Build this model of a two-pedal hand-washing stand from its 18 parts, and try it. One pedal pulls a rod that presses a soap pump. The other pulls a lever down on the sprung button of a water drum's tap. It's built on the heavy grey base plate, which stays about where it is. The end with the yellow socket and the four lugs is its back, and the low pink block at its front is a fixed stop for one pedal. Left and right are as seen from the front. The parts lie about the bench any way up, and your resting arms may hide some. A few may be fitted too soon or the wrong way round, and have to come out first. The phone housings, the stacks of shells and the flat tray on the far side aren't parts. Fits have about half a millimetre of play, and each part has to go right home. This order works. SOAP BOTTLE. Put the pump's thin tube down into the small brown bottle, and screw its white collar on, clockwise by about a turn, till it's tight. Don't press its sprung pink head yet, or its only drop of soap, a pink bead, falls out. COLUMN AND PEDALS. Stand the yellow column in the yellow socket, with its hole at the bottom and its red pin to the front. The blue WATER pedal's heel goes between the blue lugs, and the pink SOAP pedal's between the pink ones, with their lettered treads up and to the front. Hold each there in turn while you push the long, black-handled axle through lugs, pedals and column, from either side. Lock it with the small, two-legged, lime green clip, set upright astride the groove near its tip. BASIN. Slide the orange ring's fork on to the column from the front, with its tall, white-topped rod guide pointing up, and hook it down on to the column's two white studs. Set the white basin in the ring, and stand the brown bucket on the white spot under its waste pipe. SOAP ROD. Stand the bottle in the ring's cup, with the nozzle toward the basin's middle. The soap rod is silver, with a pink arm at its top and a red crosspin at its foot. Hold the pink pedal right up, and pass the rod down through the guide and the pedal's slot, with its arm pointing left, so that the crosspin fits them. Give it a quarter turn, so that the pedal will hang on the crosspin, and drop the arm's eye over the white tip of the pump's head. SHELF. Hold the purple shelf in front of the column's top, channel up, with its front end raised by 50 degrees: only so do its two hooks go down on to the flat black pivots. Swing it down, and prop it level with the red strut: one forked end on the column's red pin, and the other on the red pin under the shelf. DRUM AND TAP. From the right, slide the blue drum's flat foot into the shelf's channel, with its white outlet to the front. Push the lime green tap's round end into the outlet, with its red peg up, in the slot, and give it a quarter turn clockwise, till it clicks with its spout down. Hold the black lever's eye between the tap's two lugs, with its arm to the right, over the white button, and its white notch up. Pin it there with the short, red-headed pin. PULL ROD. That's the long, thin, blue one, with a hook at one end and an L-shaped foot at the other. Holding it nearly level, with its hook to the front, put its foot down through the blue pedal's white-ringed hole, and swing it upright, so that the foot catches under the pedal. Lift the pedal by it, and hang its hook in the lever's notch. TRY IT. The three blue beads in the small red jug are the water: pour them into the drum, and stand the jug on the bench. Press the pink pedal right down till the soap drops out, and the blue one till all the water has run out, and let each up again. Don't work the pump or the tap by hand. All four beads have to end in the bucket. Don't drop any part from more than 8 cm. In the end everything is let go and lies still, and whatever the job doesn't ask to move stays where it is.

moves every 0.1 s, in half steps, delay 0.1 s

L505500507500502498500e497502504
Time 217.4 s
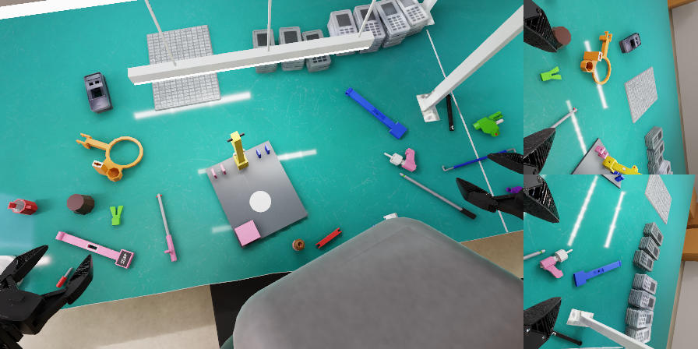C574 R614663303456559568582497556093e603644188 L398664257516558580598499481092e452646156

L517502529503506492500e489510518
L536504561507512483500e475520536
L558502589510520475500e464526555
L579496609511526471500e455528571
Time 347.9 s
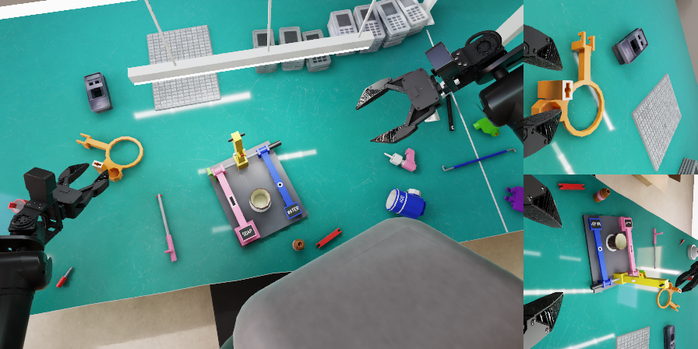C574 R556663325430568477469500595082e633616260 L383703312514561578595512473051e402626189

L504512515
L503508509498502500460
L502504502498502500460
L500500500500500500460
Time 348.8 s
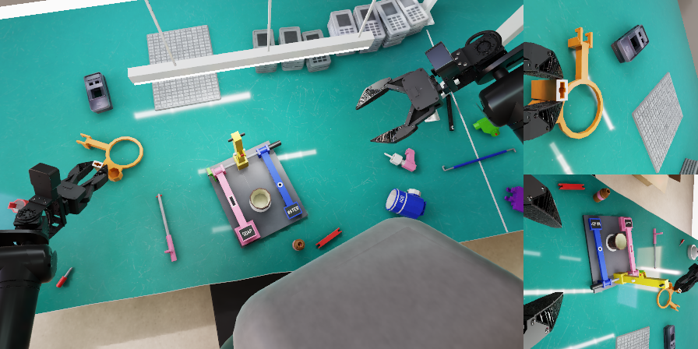C574 R556663325430568477469500595082e633616260 L383705314515562577595512472026e402628191

L500468502
L498466502
L500468502
L498468502
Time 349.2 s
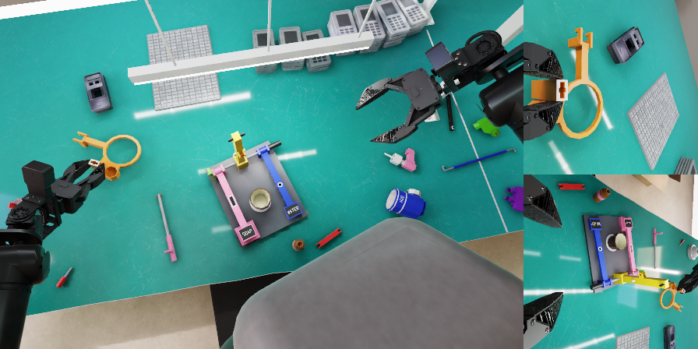C574 R556663325430568477469500595082e633616260 L383700314515562577595512472026e401625190

L500480502
L498492502
hold
hold
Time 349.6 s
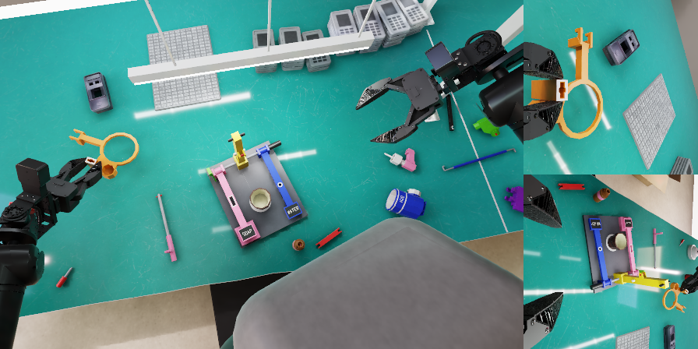C574 R556663325430568477469500595082e633616260 L383697314515562577595512472026e399623188

L528490501502508500490e495490493
L605476494508526499490e485468483
L704464470512548492490e474440473
L781464425507562481490e468420476
L802462386503560468490e469416489
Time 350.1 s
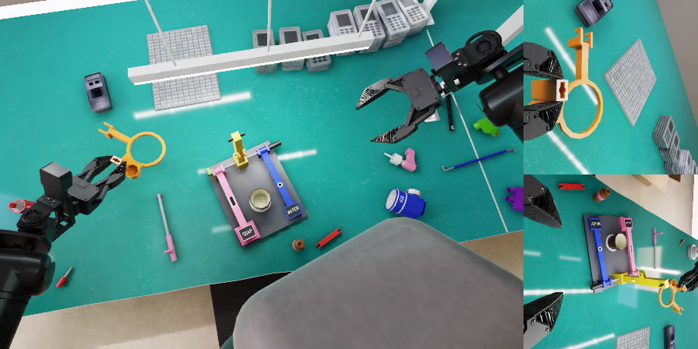C574 R556663325430568477469500595082e633616260 L404691313529557577589512457026e397617186

L766460371498550463490e475426502
L672474398495530473490e485452506
L569490451496512489490e493480503
L514500488
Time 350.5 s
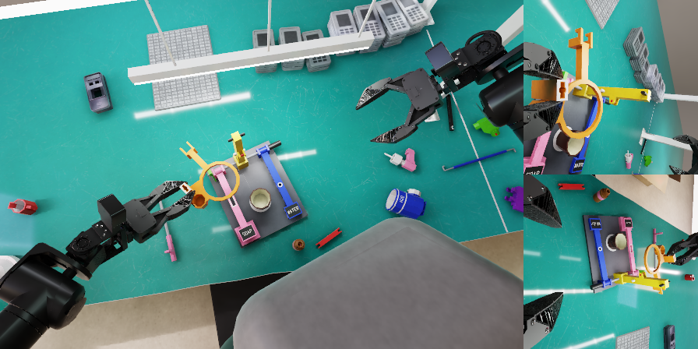C574 R556663325430568477469500595082e633616260 L455683292565545561570495429026e392603185

hold
hold
L502496502
L502496502
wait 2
L513500494500504500490e503508496
L544502479500514498490e511530484
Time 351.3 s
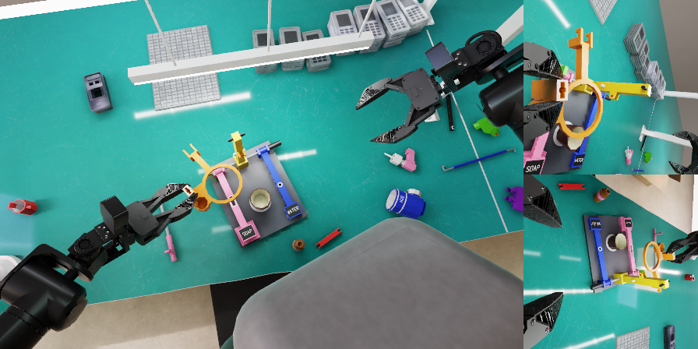C574 R556663325430568477469500595082e633616260 L456683291566545560569495428026e392604184

L579504465500524498490e525558472
L598500460502528500490e541580462
L599494468504530503490e555594461
L586488482504524503490e567600467
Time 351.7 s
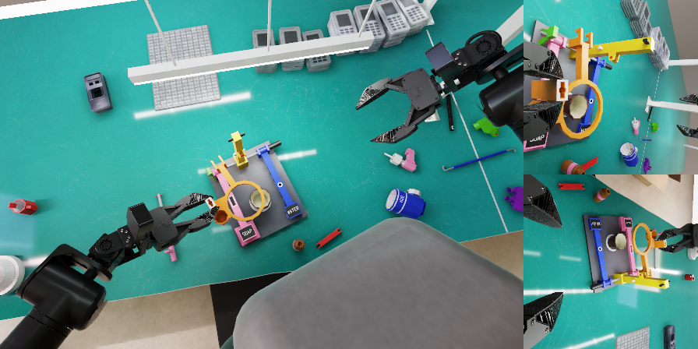C574 R556663325430568477469500595082e633616260 L472685282575547546555495416026e398615179

L565482499503516505490e573594474
L543480507503508507490e572582482
L526478515503502505490e561562488
L514482513e539538495
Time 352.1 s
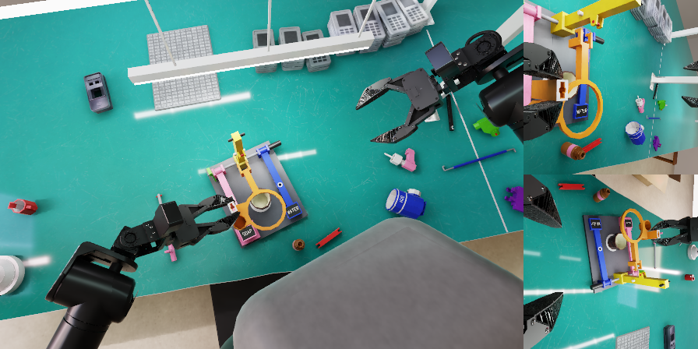C574 R556663325430568477469500595082e633616260 L484684280577551538545499411026e411632174

L507490507e516516499
L502498502
hold
hold
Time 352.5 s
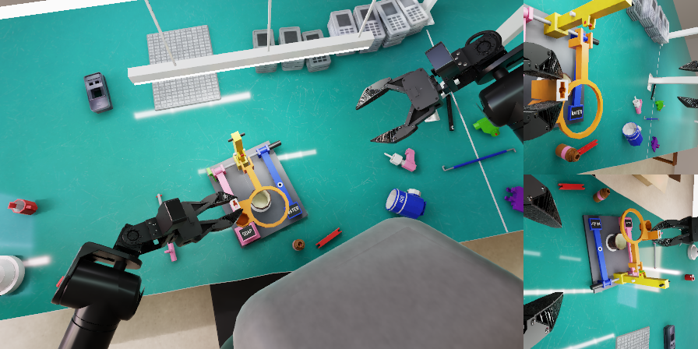C574 R556663325430568477469500595082e633616260 L485682282577550539545499411026e415637174

hold
L498500502
L497500506
L495500507
L497500504
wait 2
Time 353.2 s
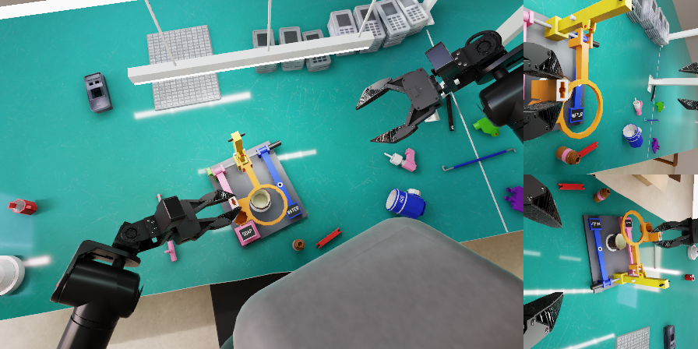C574 R556663325430568477469500595082e633616260 L484682283577550539545500411026e415637174

hold
hold
L500502498
L500504498498500502490
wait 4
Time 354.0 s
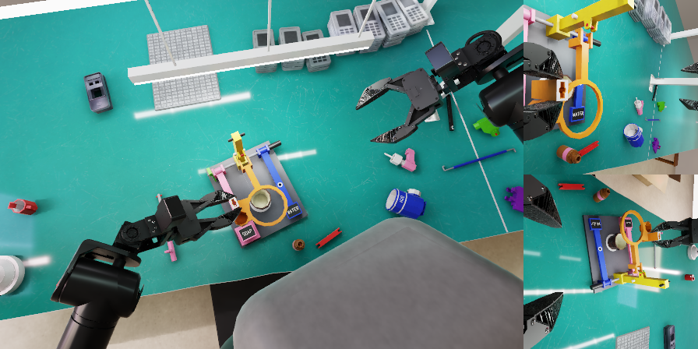C574 R556663325430568477469500595082e633616260 L484683282577551538545499411026e415637175

L500498500
L500496502
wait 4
L494500509
L491500517
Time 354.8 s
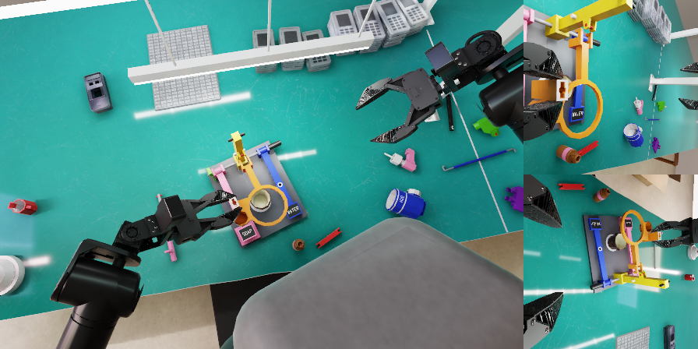C574 R556663325430568477469500595082e633616260 L484682283577551538545499411026e415637175

L491502517
L494502513
L494502513
L494502513
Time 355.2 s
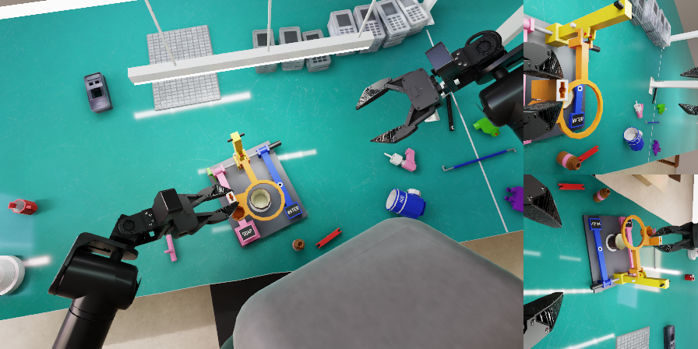C574 R556663325430568477469500595082e633616260 L482682286577551538545499411026e415638178

L496502511
L496502510
L496502510
L496502510
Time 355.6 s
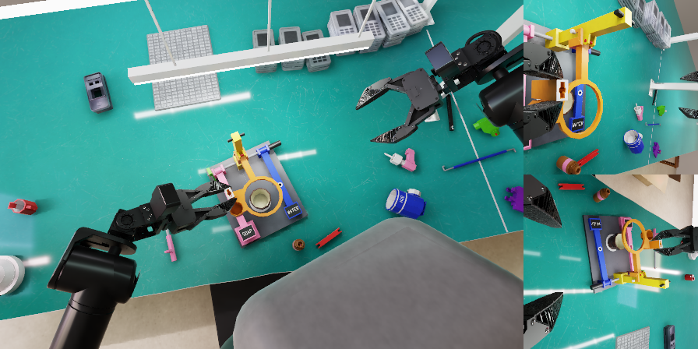C574 R556663325430568477469500595082e633616260 L481682289577551538545499411026e414638180

L499500508
L499500506
L497502506
L499502504
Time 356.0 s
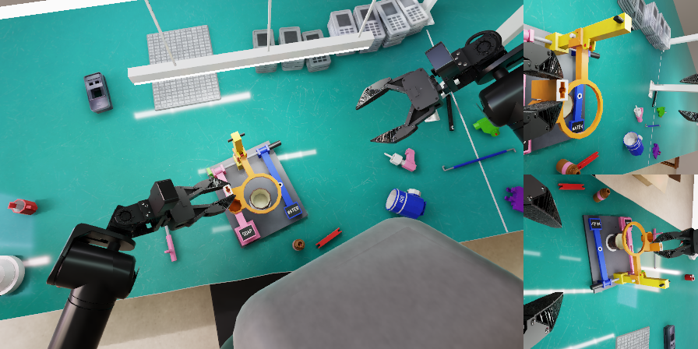C574 R556663325430568477469500595082e633616260 L480682290577551538545499411026e414639181

L500504502
L500508500
L500510500
L500510500
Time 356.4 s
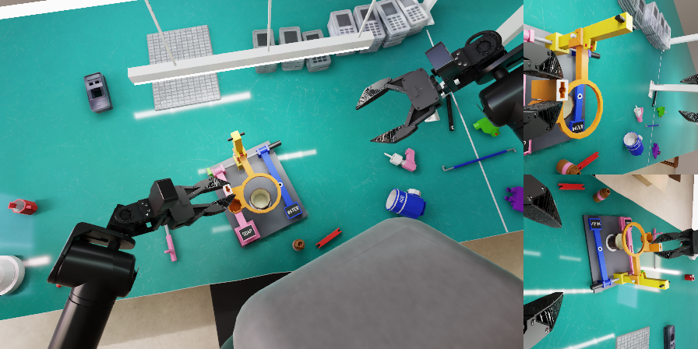C574 R556663325430568477469500595082e633616260 L480683290577551538545499411026e414639182

L500508500
L500508500
L500508500
L500510500
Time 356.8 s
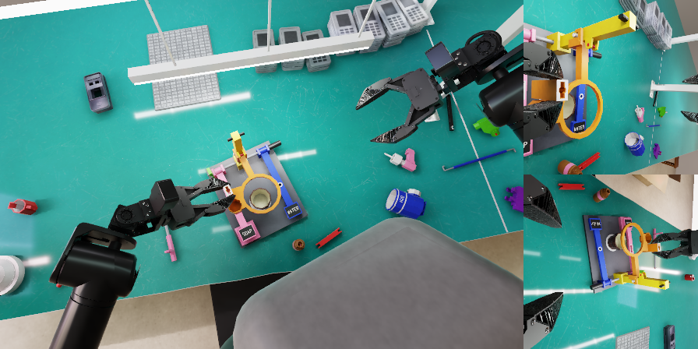C574 R556663325430568477469500595082e633616260 L480684290577551538545499411026e415639182

L500510500
L500508500
L500506500
L500506500
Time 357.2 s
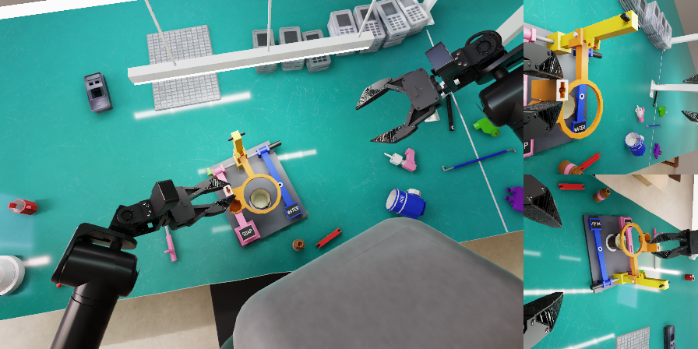C574 R556663325430568477469500595082e633616260 L480684290577551538545499411026e415639182

L500506500
L500506500
L500506500
L500506500
L500506500
L500506500
L500506500
L500506500
L500506500
L500506500
L500506500
L500506500501498496490
L502504502501500494490
L502500502497500495490
L500498500492498499490
L500498500493498503490
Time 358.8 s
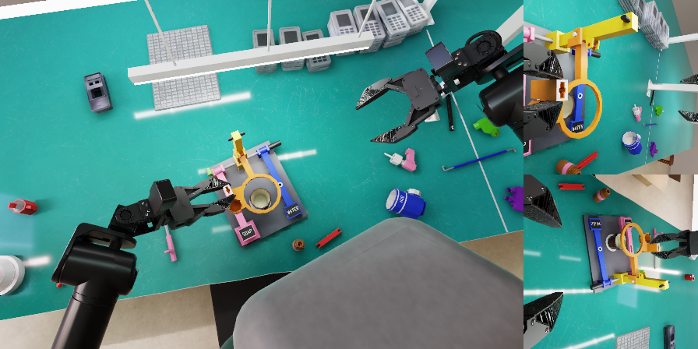C574 R556663325430568477469500595082e633616260 L480684291579549538545497411026e415640182

L498496500497500506490
L498500500501502508490
L498504500503502507490
L498506502506500503490
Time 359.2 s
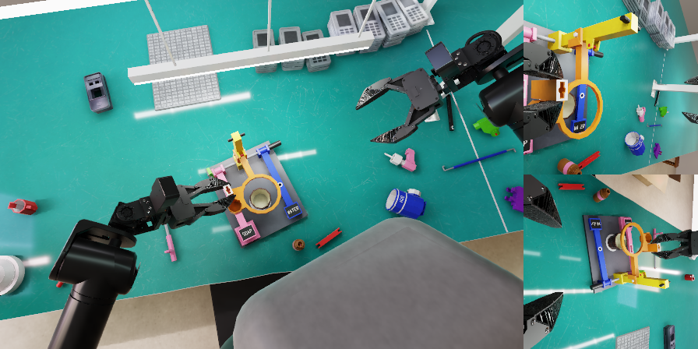C574 R556663325430568477469500595082e633616260 L480684291577552537545497411026e414639183

L498508502506500501490
L498506502
L500506502502498498490
L500506502503498496490
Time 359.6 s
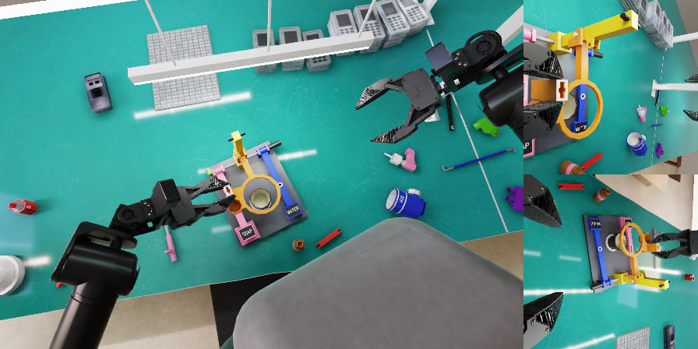C574 R556663325430568477469500595082e633616260 L480685291577552538544500410026e414639182

L500504502501498494490
L500502502497498493490
L500498502494498497490
L500496500494498499490
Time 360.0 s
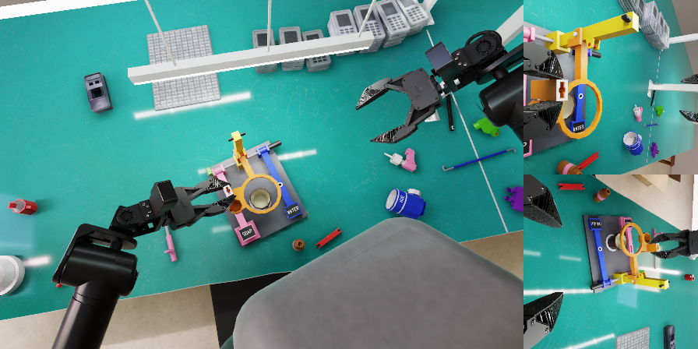C574 R556663325430568477469500595082e633616260 L480685291578549538545498411026e415640182

L498500500497500504490
L498504502501500506490
hold
hold
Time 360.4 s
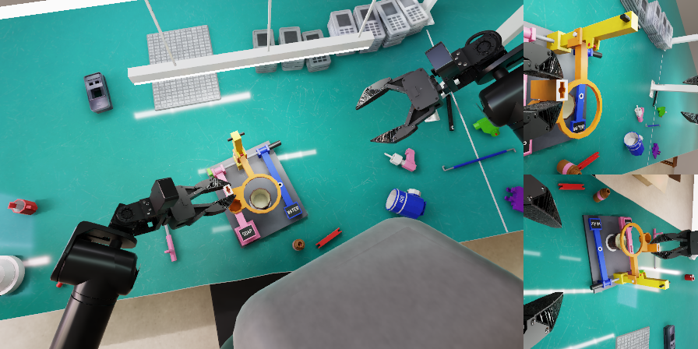C574 R556663325430568477469500595082e633616260 L480684291577551537545498411026e415640182

hold
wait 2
L500500500500500500525
L500500500500500500525
L500500500500500500522
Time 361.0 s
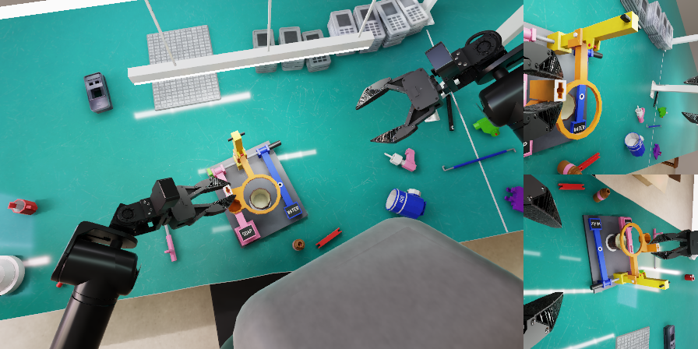C574 R556663325430568477469500595082e633616260 L480684291577551538545498411034e415640182

L502498498500500500509
hold
hold
hold
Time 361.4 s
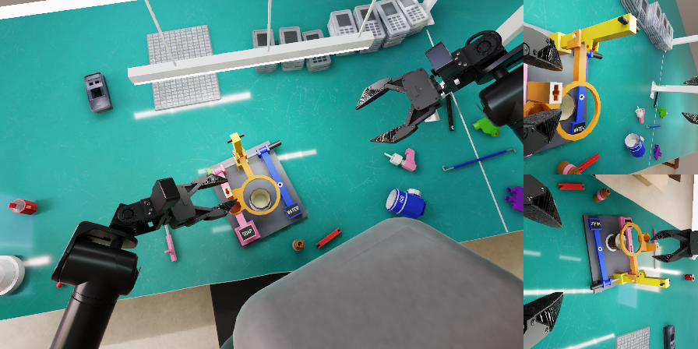C574 R556663325430568477469500595082e633616260 L480684291577551538545498411049e414639182

hold
L485492491e493492491
L459474481e482476477
L451470479e480470474
L471482489e488484486
L492496497
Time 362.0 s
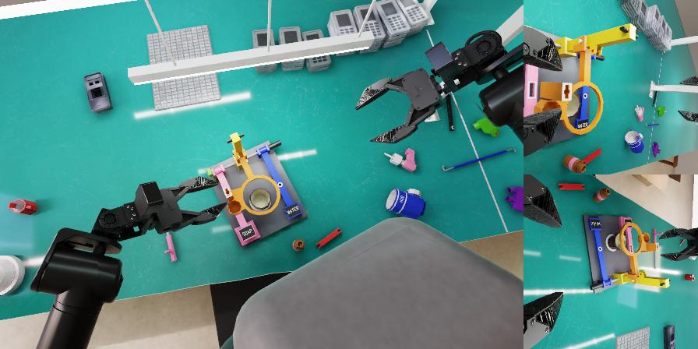C574 R556663325430568477469500595082e633616260 L474680288577551538545498411049e412636179

hold
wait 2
L492500499498498500500e504504499
L466502496492494499500e514510490
L433504488484486499500e526516478
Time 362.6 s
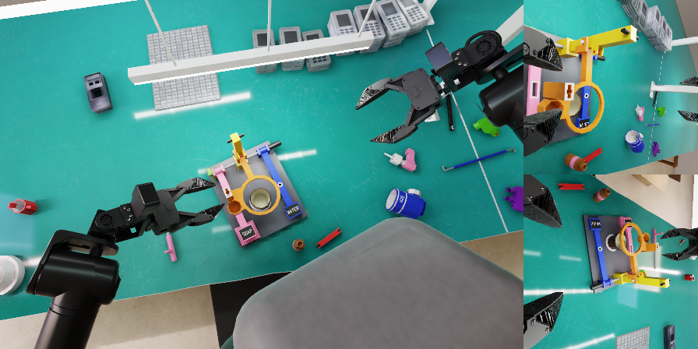C574 R556663325430568477469500595082e633616260 L472680287577552537546496411049e413636177

L402506479478476498500e538520468
L385502460473470493500e548522458
L378500442469464489500e555520455
L382498429470460485500e555514453
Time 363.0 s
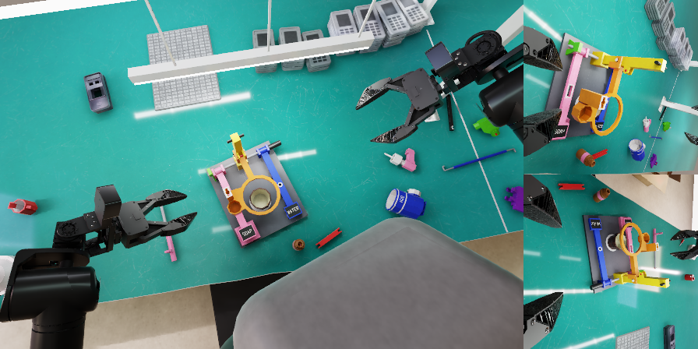C574 R556663325430568477469500595082e633616260 L453681279573556539558479422049e420640171

L399496424474462483500e551510454
L422494432480468486500e543506463
L453494455487478492500e528502478
L479496482496490497500e512500490
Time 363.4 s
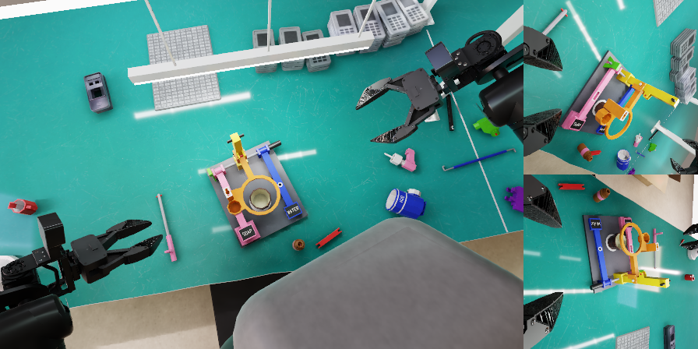C574 R556663325430568477469500595082e633616260 L436681265569556546571460442049e429642164

L494500497
hold
hold
hold
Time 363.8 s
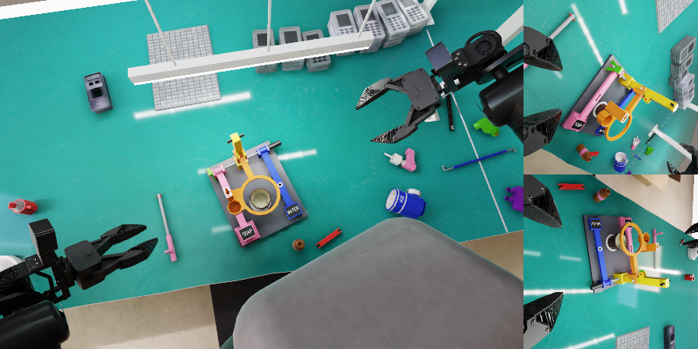C574 R556663325430568477469500595082e633616260 L434680264568556547572459444049e431642163

R505504505e498502500
R524514514503506496500e501506494
R550530529505514493500e505512483
R579546538508520489500e506516475
R607562541509526485500e508520465
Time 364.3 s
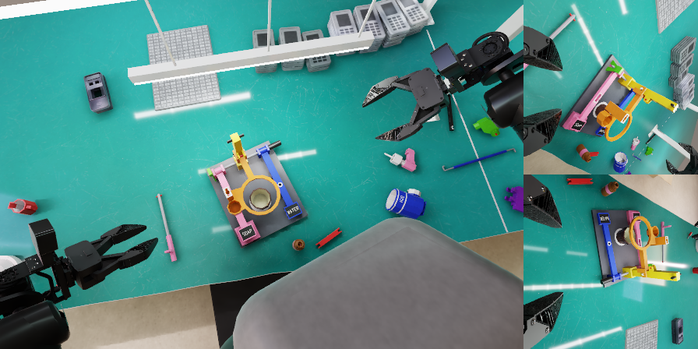C574 R562667329432571484474498597082e634617258 L434680264568556547572459444049e431642163

R636574536507530481500e511520457
R667584523506532477500e512518451
R692590505503536472500e514516444
R713592480500538467500e515514438
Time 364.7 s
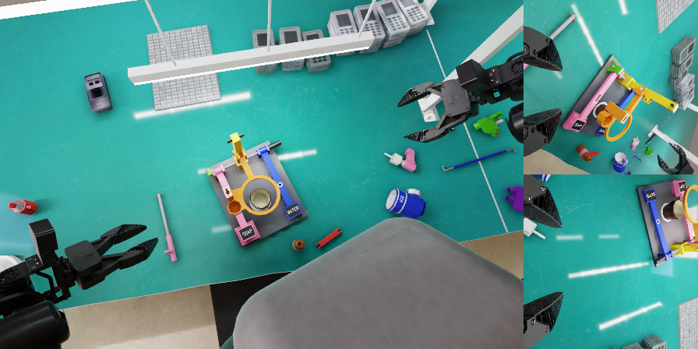C574 R592682336442582502494494600082e636621249 L434680264568556547572459444049e431642163

R727590452496536465500e515508436
R736580425492534462500e517502434
R734568400488532461500e517496436
R721550382488530463500e515492438
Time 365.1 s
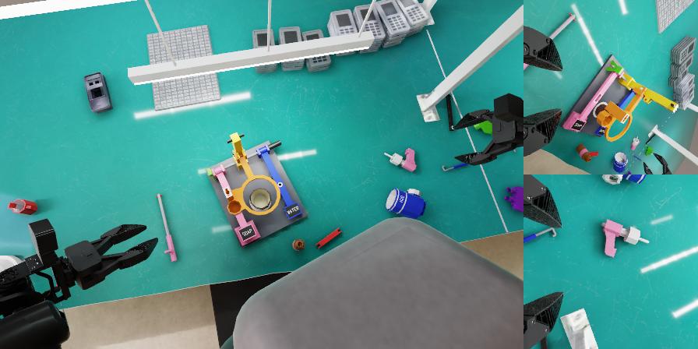C574 R638699325467594511516494599082e639622237 L434680264568556547572459444049e431642163

R703536371485528467500e514488442
R676520372485522471500e513486449
R643508387486518475500e509486459
R602502412489514482500e507488469
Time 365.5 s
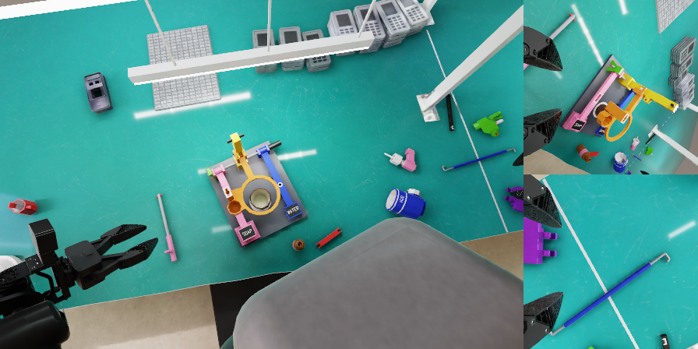C574 R677705301492600505532498595082e641620226 L434680264568556547572459444049e431642163

R560500445494508489500e505492481
R524500476e501496492
R508500491
hold
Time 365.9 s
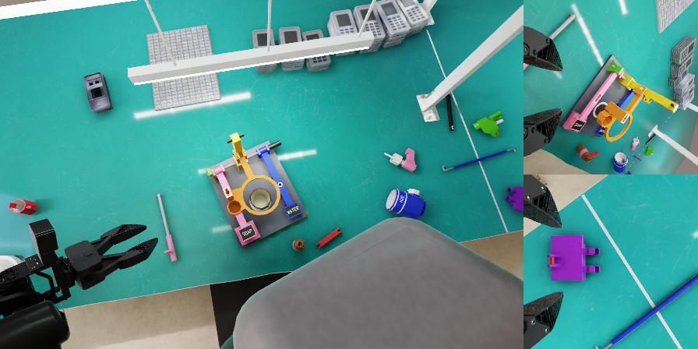C574 R687705292498600501536499593082e642619223 L434680264568556547572459444049e431642163

hold
hold
R500512498500500500511
R498524498498502500511
R497530495498502500509
